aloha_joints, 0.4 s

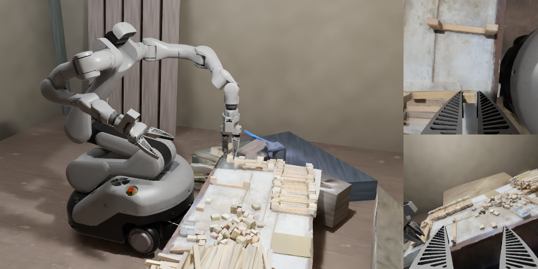R joints -123 15 14 -167 22 -31 10, 340 -268 224, 92 1 -40, -12 -94 -31, 119. L joints -36 24 103 -82 -38 62 -48, 540 65 79, 2 -7 -100, -99 -17 -1, 31. Camera 1011 -1675 849, -32 88 -34, 94 34 0
[-0.632, 0.417, 1.790, -1.434, -0.660, 1.085, -0.840, 0.25, -2.146, 0.254, 0.237, -2.910, 0.388, -0.534, 0.177, 0.99]

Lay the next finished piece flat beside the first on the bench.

[-0.623, 0.344, 1.775, -1.417, -0.664, 1.109, -0.833, 0.15, -2.146, 0.254, 0.237, -2.910, 0.388, -0.534, 0.177, 0.99]
